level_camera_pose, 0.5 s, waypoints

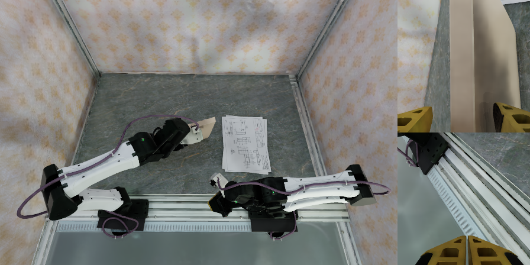R 55 813 162, -70 71 1, 55 53 65, 0. L -59 714 416, 24 62 75, 22 72 -66, 50. Camera 949, 1 87 49, 100 -1 0
R514703291430571501555553565000 L485679354524562575522572434050

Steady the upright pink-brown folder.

R513702291429570502554554564000 L486677354526561575523571434051
